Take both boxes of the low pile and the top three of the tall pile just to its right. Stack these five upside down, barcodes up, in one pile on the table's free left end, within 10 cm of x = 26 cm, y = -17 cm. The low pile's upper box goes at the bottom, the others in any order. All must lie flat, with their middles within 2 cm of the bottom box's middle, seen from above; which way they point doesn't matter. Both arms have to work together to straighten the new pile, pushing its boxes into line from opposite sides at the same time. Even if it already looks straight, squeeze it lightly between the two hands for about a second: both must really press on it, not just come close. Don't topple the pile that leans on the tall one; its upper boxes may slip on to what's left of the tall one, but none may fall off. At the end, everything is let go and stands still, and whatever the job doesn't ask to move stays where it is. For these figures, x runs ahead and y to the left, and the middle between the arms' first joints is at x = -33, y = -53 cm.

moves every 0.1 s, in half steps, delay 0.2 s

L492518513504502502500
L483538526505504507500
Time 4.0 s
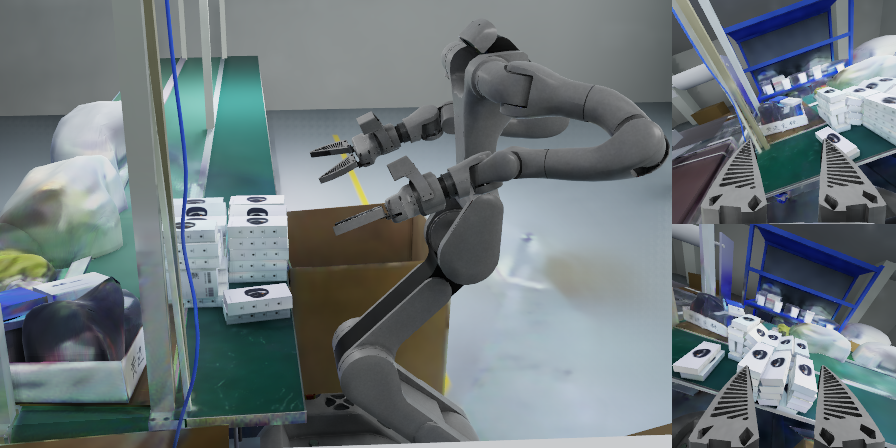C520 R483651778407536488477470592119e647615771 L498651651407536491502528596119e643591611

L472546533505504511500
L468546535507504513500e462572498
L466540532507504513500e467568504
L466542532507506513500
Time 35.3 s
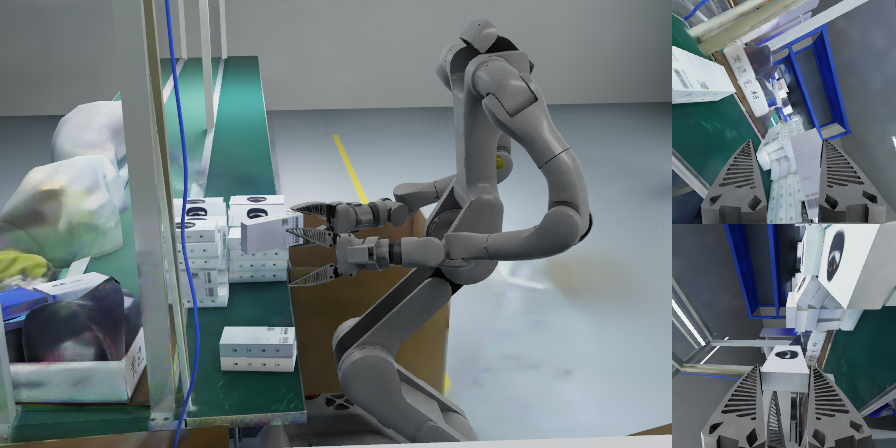C520 R470674716423489438490599494085e611648770 L469679684401508511496406534119e617641631

L489472561540512504500
L472480551530510503500
L458486538518506502500
L457486527512504503500
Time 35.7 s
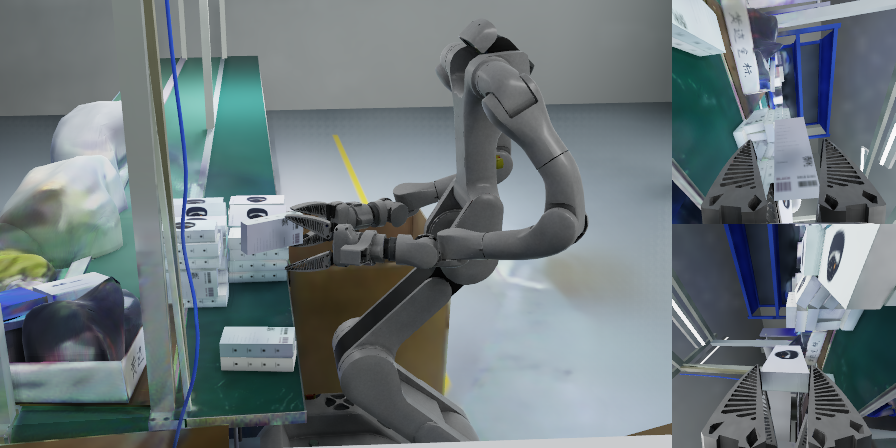C520 R470674716423489438490599494085e611648770 L467675696402501521500400508119e615643633

L472490515508502503500
L475494507
L475498507
L475498507
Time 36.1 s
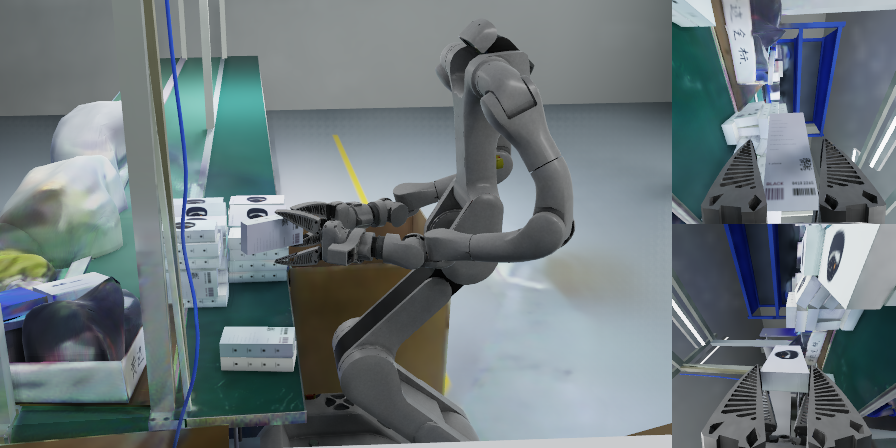C520 R470674716423489438490599494085e611648770 L460673701403498524502400501119e609646636

L479500506
L481500504
L485500504
L488500503
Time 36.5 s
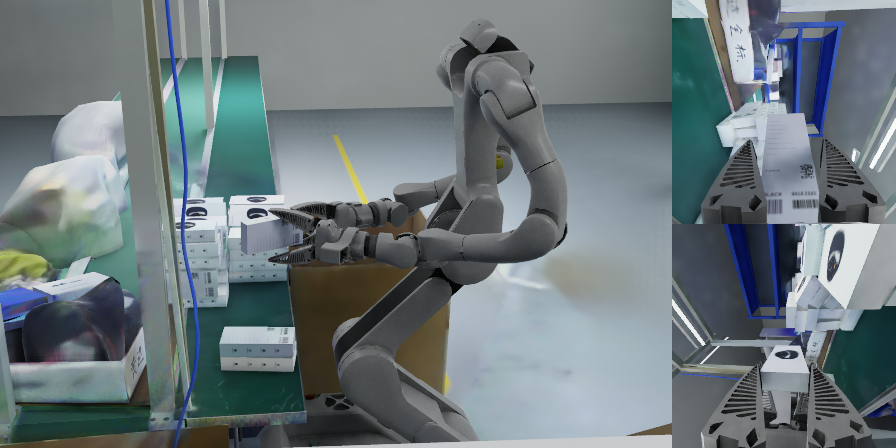C520 R470674716423489438490599494085e611648770 L456673701403498524503400501119e607647637

L488502503
L488502503
L487502505
L492502503
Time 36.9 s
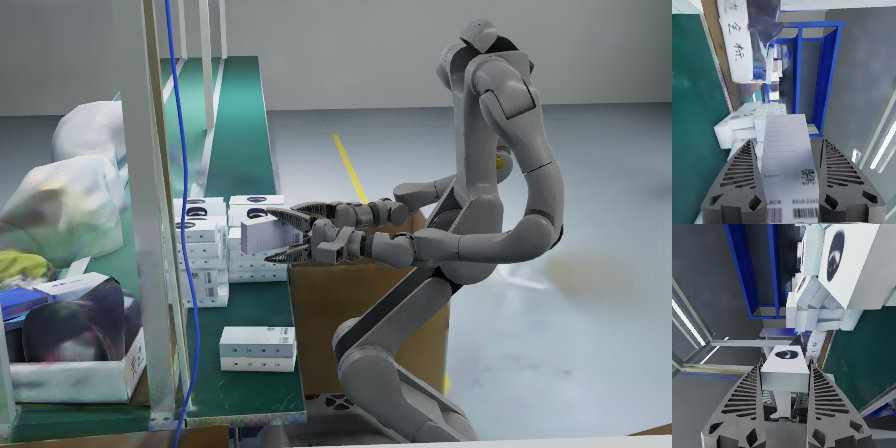C520 R470674716423489438490599494085e611648770 L454672702403498524503400501119e605648637

L496502502
hold
hold
hold
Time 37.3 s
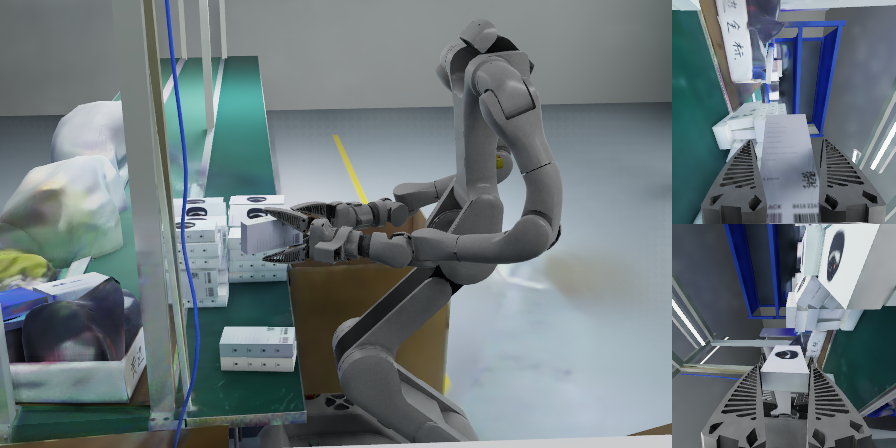C520 R470674716423489438490599494085e611648770 L453672702403498524503400501119e604648638

hold
L500500500500500500460
L500500500500500500460
L500500500500500500460
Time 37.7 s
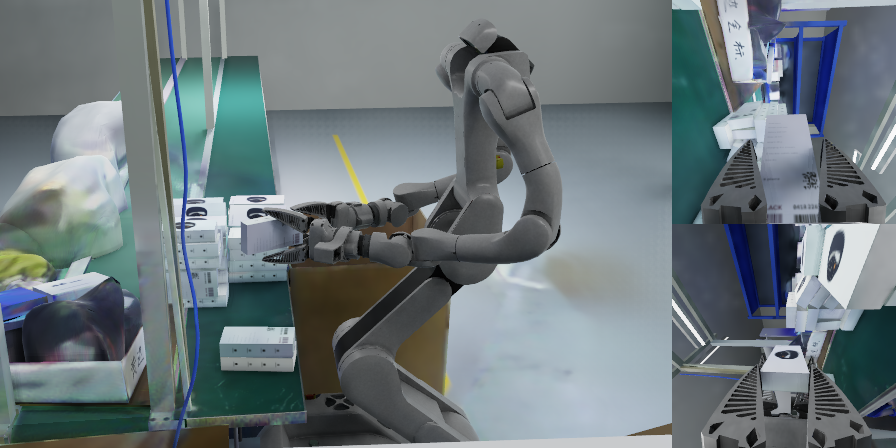C520 R470674716423489438490599494085e611648770 L453673702403498524502400500101e604648638

L500500500500500500460
L500500500500500500460
L500500500500500500460
hold
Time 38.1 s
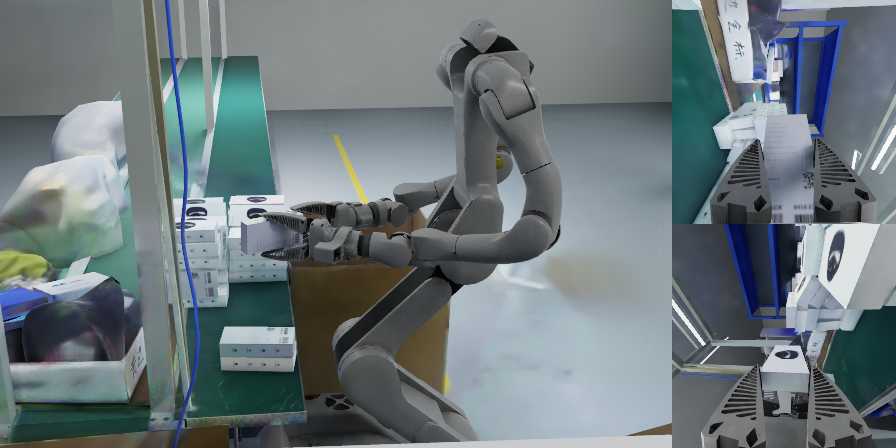C520 R470674716423489438490599494085e611648770 L453673702403498524502400500094e604648638

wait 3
R500500500498500500517
R500500500498500500517
R500498500498500500516
R500498500
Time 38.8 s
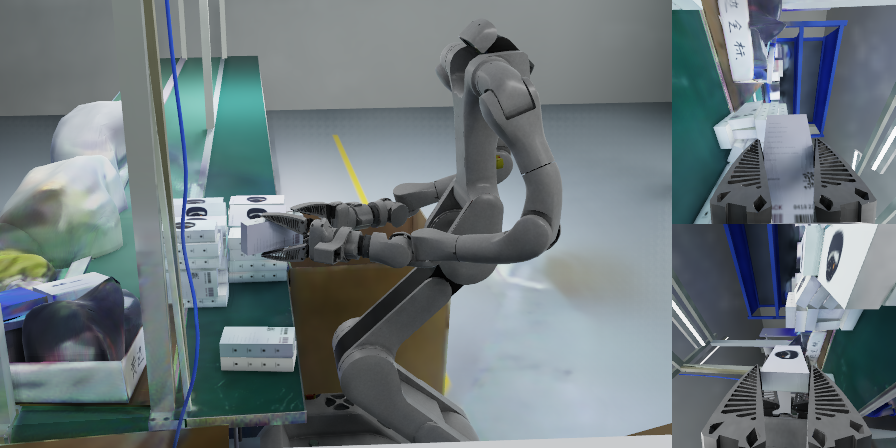C520 R470674716423489438490599494091e611648770 L453673702403498524502400500094e604648638

hold
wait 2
R511502511510504503500 L494498477492504497490
R522504523517506506500 L487500452483506494490
R521510532527510509500 L487502438471508493490
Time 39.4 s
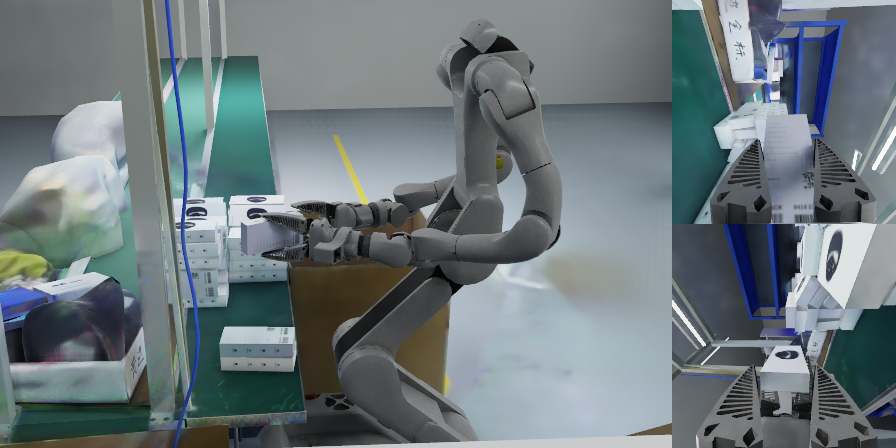C520 R470674717422489438489599495100e613647771 L453673701403499525501400502094e603647635

R514516536533512510500 L492506441467512490490
R508514537535512510500 L496506445463512490490
R506514537535512510500 L500510450463512490490
R506516537535514510500 L501510452463512490490
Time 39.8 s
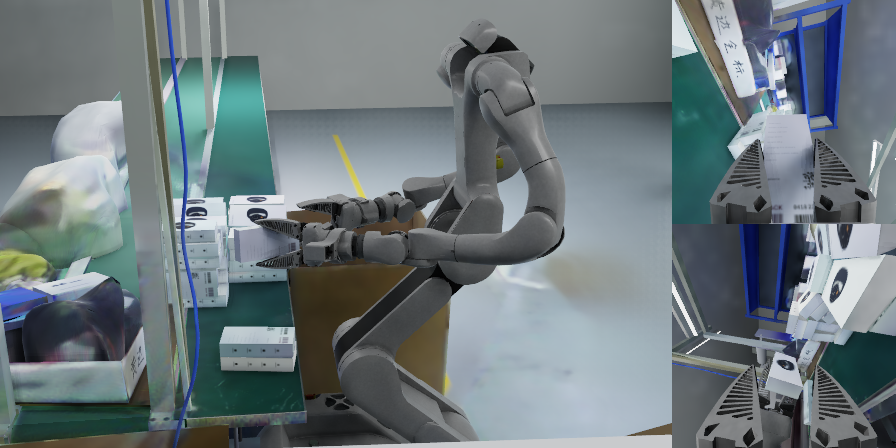C520 R473675724419495442482597517100e619643771 L450675688405512529495403523094e602639623

R506516539535514510500 L500510450463514490490
R504516539535514510500 L499510452463514490490
R504514539535512510500 L497510451463512490490e485446456
R504514539535512510500 L499508452463512490490e484448462
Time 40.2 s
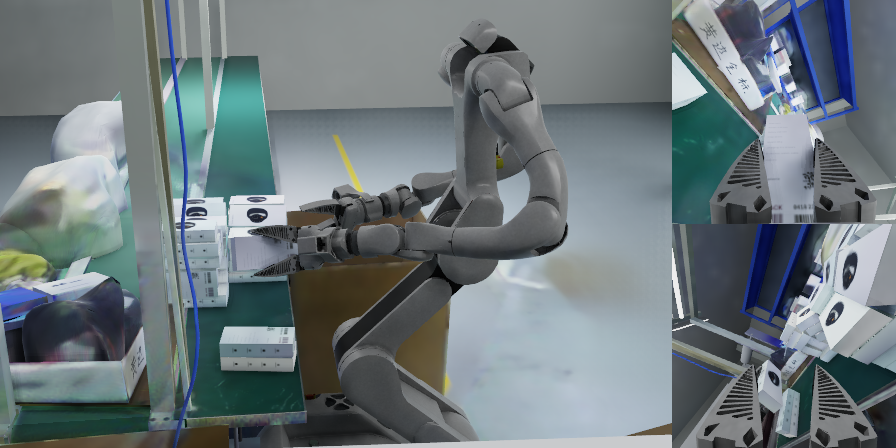C520 R473677730414501448478590539100e625640771 L450677680409525532491411544094e599630612

R506514539535514512500 L499508452461512490490
R506514539535514512500 L498510449461512490490
R506516541535514510500 L496508447463512490490
R504514541535514510500 L496508447463512490490
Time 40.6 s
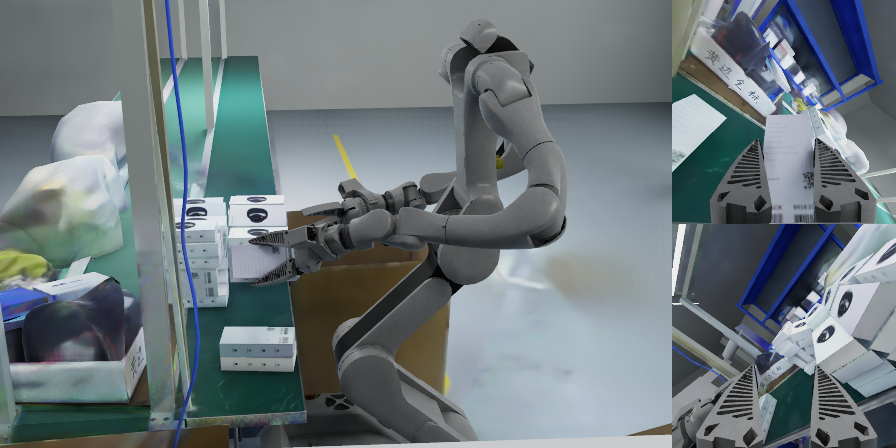C520 R473680738410506458475573564100e629636770 L450680668414542530489428568094e595618603

R504514539535514510500 L496506447463512490490
R506514539533514510500e510492503 L494504445463512490490
R506512539533512510500e507494507 L494504443463512492490
R506512539535512512500 L492506441463512492490e477472491
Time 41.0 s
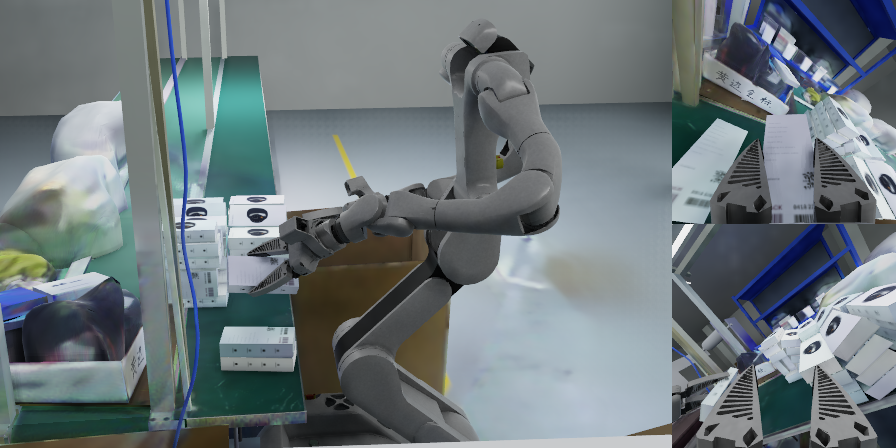C520 R474682745406508468477553581100e631634768 L450683659421556525490448585094e589608599

R504512537535512512500 L492508441461512490490e476484495
R502514532535514512500 L492514441463510490490
R499514530535514512500 L492522441463510492490
R494518515529512509500e483516504 L492528443466508494490
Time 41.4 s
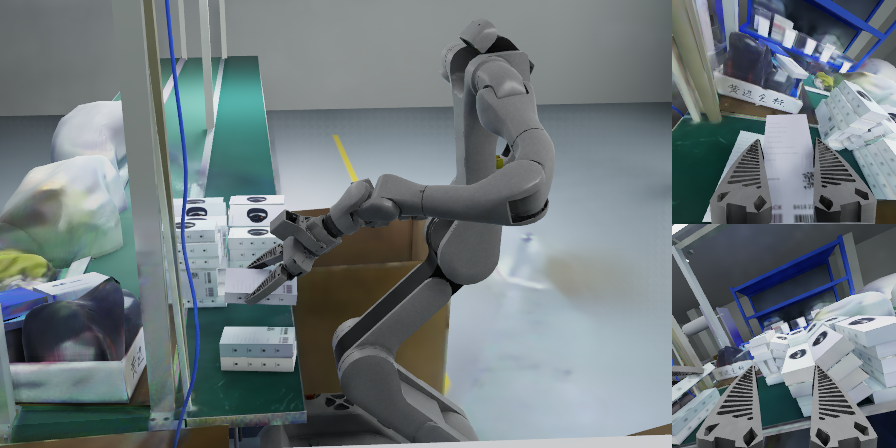C520 R474685753403507478481529594100e631634768 L450687649428567516495472596094e584602597

R489518507521508508500e481520510 L493526453474506495490
R490514501517504508500 L494524461480504496490e491520505
R492512501515504506500 L495520469484504498490e495524508
R494506501510504503500 L498514484492502499490
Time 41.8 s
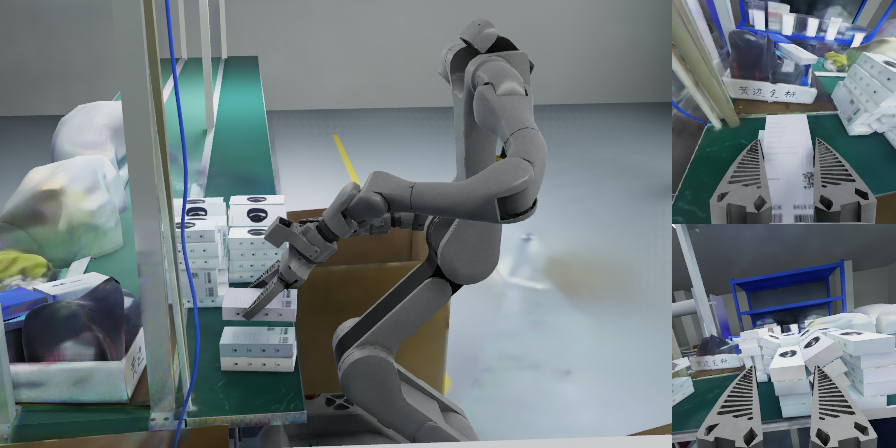C520 R473689755401505485486512598100e628637767 L450693640431573507500490600093e580602597

R496504504506504503500 L499514488494502499490
R496504504508504505500e490510515 L497514488494502499490
R496504502508502505500e492512517 L497514490
R496502498506500503500 L497510492496500500490
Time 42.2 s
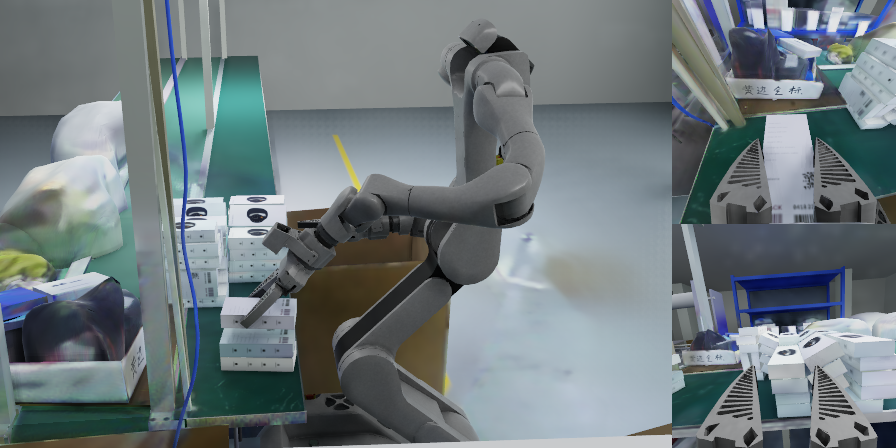C520 R472690755401504488489507599100e625638766 L450697637432574504501495600093e580605598

R498502500506502503500 L497510492
R498502502 L497506490496500500490
R498500502504502502500 L497506490494500499490
R498500502 L497508490
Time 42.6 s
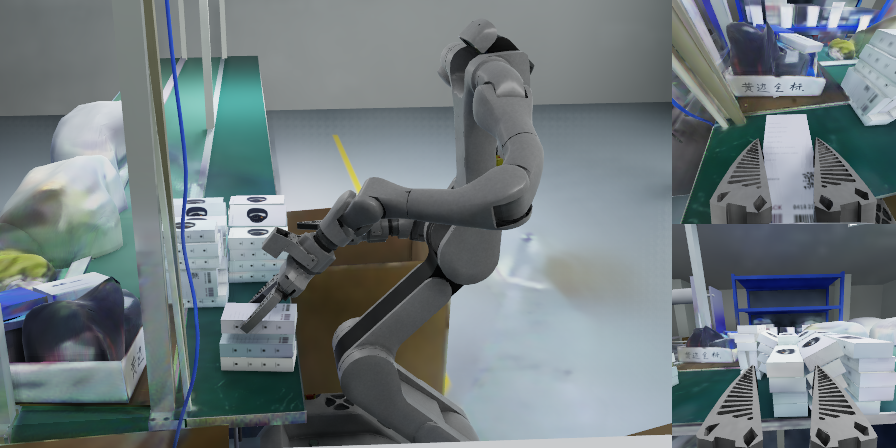C520 R472691755401503489489503599100e624640767 L450699637433574503501497600093e579606598

R498500502504502502500e497504512 L495506489
Re499504512 L497502492
L496498496
L496498496
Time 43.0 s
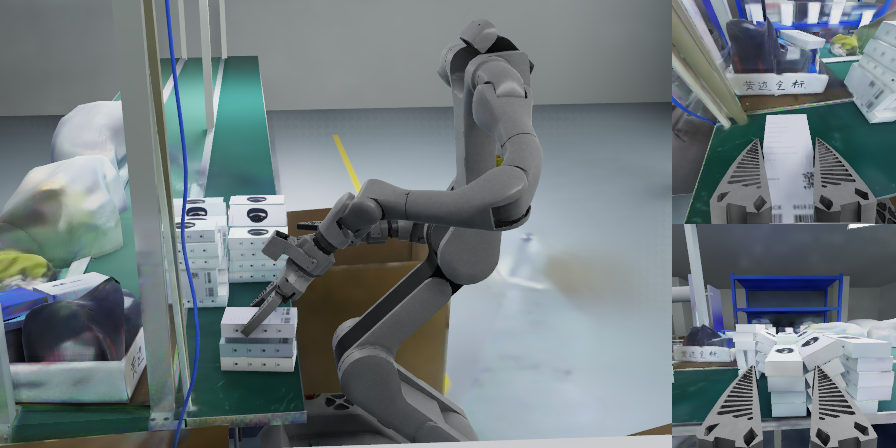C520 R472692755401503490490501600100e623640767 L450700636434575502502499600093e578606599

L496498496
L496498496
L496498498
hold
hold
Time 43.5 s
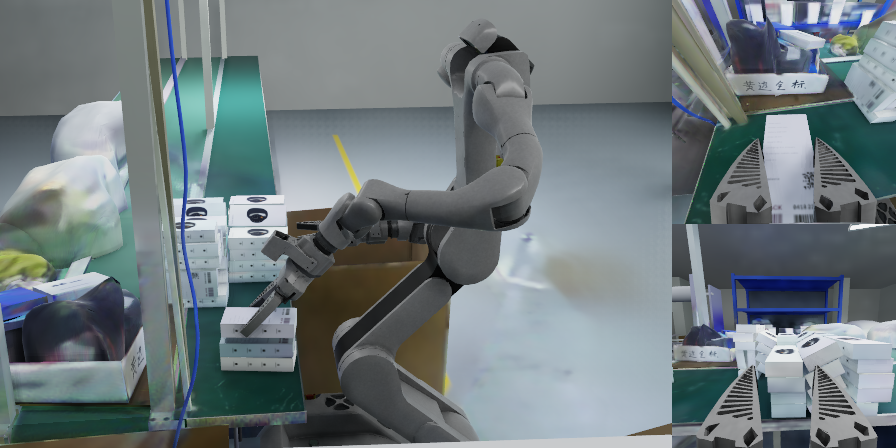C520 R472692755401502490490501600100e623641768 L450700635433575502502499600093e578606599

hold
R488508497502498498489 L500504500
R479514494502498498489 L500510500
R477518493502498498494 L500512500500502500490
R486512496 L500508500
R488508499 L500506498
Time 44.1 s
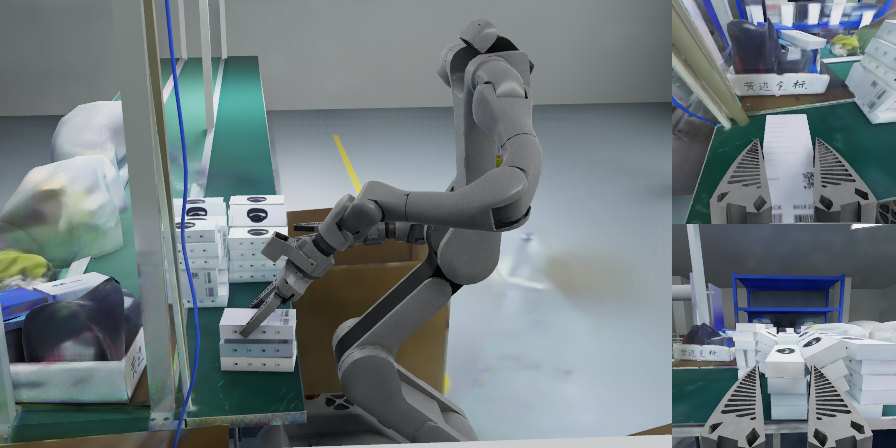C520 R469693754401503489489500599088e621642768 L450702635433574502502499600093e578607599

R486506500 L500508500
R486506500 L500508500
R488506501 L500504502
R488506501 L500502500
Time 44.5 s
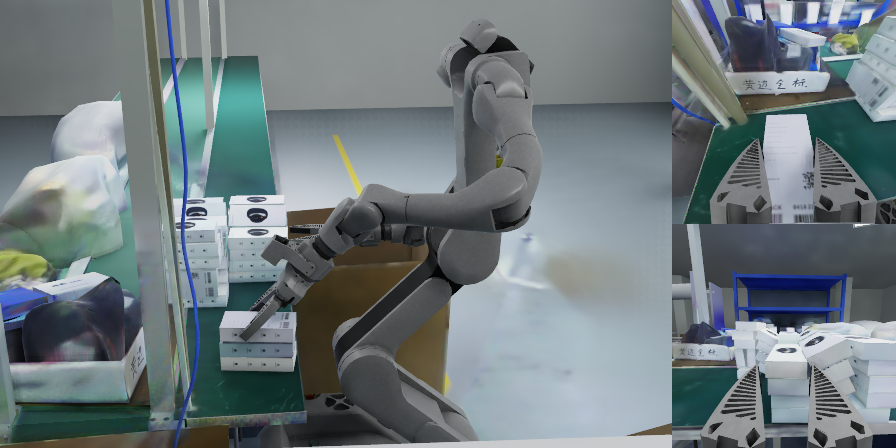C520 R467694754401503489489500599088e619643768 L450703635433574502502499600093e578607599

R488506501 L500504500
R490506501 L500506500
R492506501 L500506500
R496506504
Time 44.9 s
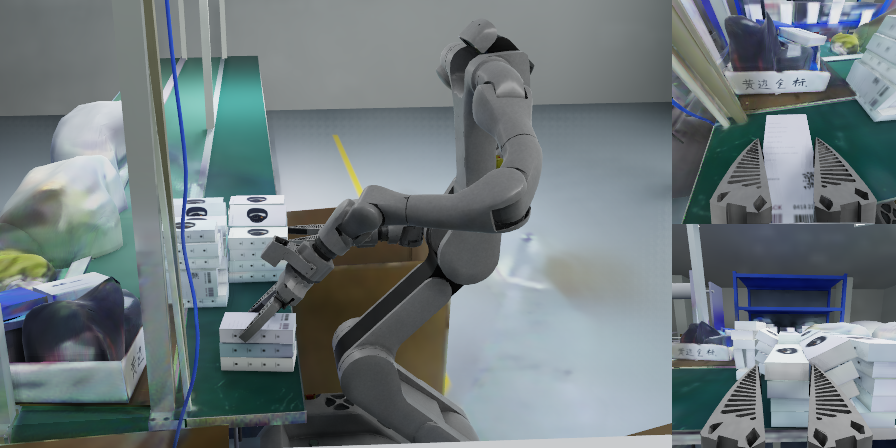C520 R464694753401503489489499599088e617644768 L450704635433574502502499600093e578608599

R498506504
R498504504
R500504502
R500504502
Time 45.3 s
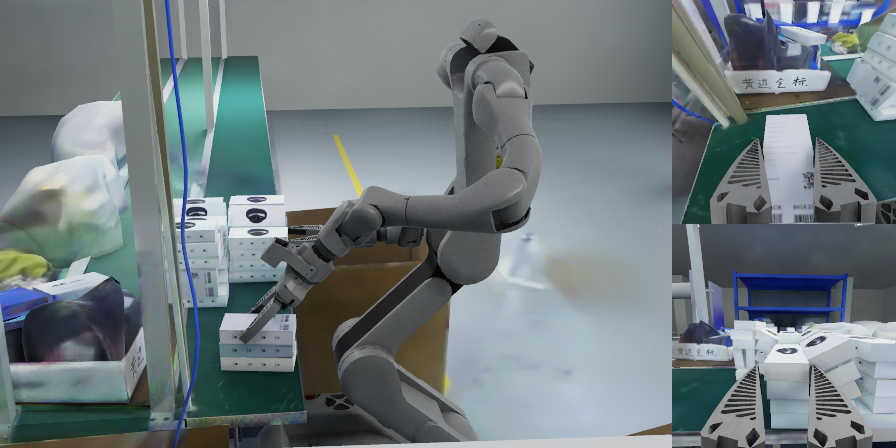C520 R464695753401503489489499599088e617644768 L450704635433574502502499600093e578608599

R500504504
R500502502
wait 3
R500500500500500500460 L500500502498500502527
R500500500500500500460 L500500502498500502527
